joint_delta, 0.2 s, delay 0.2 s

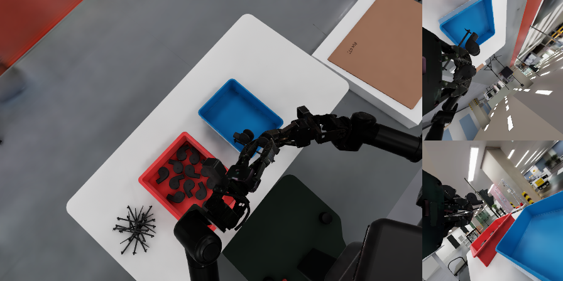R joints 15 -43 4 -110 -171 30 -23, 423 -132 228, 59 80 -8, -55 33 -76, 3. L joints -39 27 -32 -109 105 58 13, 410 -121 321, 15 -95 -27, -63 -30 71, 41. Camera 401 112 1098, 16 -16 -97, -75 -66 -2

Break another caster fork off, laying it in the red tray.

R500500500500500500500497 L433578514515596584567489
